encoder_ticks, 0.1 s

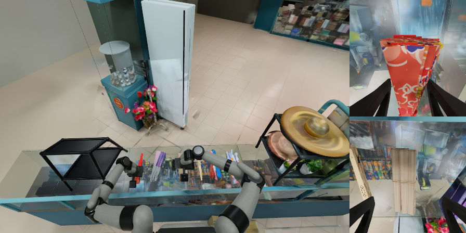R joints -67 39 -65 -106 -28 -33 -79, 405 -26 156, 9 0 -100, 0 100 0, 88. L joints -35 58 -37 -94 -82 -66 -34, 440 292 13, 13 -1 -99, 7 100 0, 47. Camera -74 32 1166, 68 -2 -73, -4 -100 -1
1284,2492,1308,838,1729,1675,1150,88,1653,2706,1628,982,1118,1300,1661,47

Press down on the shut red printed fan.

1284,2492,1308,838,1729,1675,1150,89,1639,2717,1624,974,1146,1295,1648,48
